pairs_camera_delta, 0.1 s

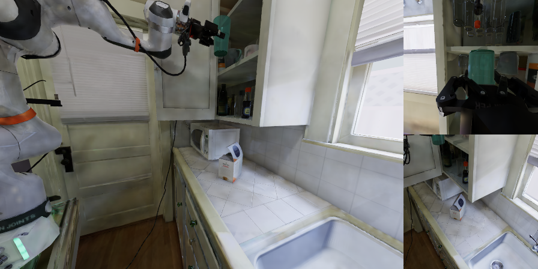R 95 -459 624, 95 20 23, -19 -18 97, 73. Camera 415, 1 -98 -19

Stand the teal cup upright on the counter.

position x=-23 y=+47 z=-19 rotation rx=+0.9 ry=+4.3 rz=+0.3 grip=-40
